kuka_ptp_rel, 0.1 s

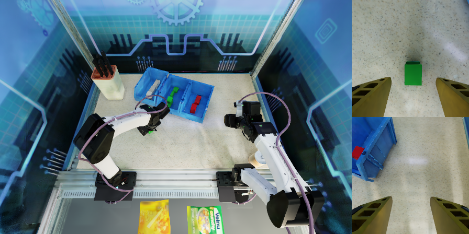R joints 4 54 43 -39 2 2, 269 -294 164, 63 0 -78, 1 -100 0, 59. L joints -40 99 62 -50 -23 -83, 276 159 65, 30 28 -91, 68 -73 0, 65. Camera -113 2 847, 50 0 -87, 0 -100 0

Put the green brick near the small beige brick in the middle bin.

R: GRIP(59.3)
L: PTP_REL {A1 -0.14, A2 0.72, A3 -1.06, A4 1.69, A5 -0.02, A6 -0.17}
L: GRIP(65.0)
